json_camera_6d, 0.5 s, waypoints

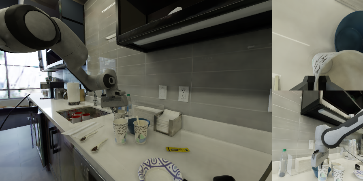R -147 146 762, 12 99 5, 92 -9 -39, 4. Camera 360, 0 -100 -9
{"arm": {"position": [-0.147, 0.146, 0.762], "rotation": [0.378, -0.092, 0.921, 0.918, -0.092, -0.386], "gripper": 0.004}}

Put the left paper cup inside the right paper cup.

{"arm": {"position": [-0.140, 0.019, 0.686], "rotation": [0.368, -0.085, 0.926, 0.924, -0.081, -0.375], "gripper": 0.005}}
